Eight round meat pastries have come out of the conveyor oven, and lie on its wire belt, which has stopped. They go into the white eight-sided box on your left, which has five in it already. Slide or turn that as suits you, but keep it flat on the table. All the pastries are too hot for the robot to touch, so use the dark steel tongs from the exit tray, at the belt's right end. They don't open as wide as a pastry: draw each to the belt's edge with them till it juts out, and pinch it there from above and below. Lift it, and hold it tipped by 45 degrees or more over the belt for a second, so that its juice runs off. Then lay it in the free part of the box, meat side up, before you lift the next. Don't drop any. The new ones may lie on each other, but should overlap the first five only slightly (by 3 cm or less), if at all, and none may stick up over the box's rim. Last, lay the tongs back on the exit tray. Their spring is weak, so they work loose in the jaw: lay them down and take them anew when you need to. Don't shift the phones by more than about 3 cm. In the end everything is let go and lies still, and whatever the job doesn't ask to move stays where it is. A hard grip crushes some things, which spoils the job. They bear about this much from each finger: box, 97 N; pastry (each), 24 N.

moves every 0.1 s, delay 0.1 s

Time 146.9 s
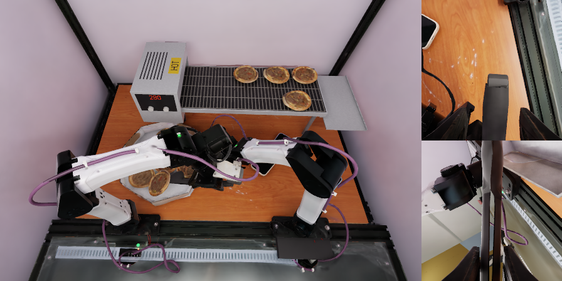C559 R477680311424535445548587489017 L505667309544589488479497402041

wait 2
L500499500501501500495
L500499500501501500495
L500499501501501500490
L500499501501501500490
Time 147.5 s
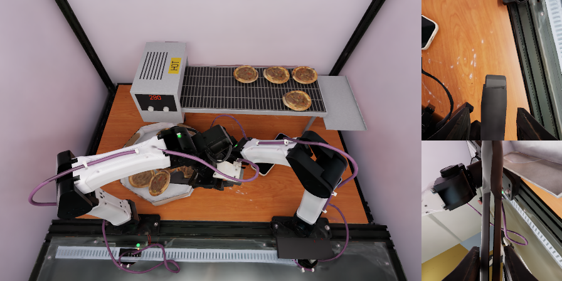C559 R477680311424535445548587489017 L505667309544589488478497402035

L500499501501500500490
L500499501501500500490
L500499501501500500490
L500499501501500500490
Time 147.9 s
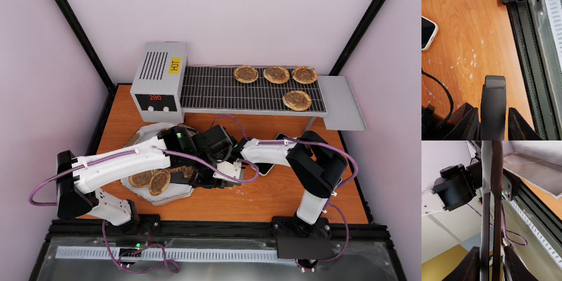C559 R477680311424535445548587489017 L505667309544589488478498403020

L500499501500500500491
L500499501500500500495
L500499501500500500495
R499502500501500501500 L501502501501500499495
